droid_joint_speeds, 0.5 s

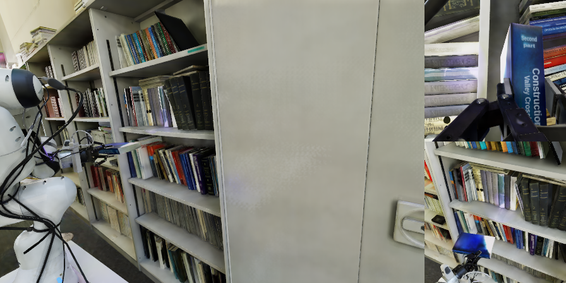R joints 64 -21 -2 -156 -94 96 44, 404 228 377, 94 -34 -4, -6 -4 -100, 35. Camera -131 -813 611, 79 58 -21, 58 -81 -8

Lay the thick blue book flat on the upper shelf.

[-0.01, 0.00, 0.01, -0.01, -0.01, 0.00, 0.01, 1.00]
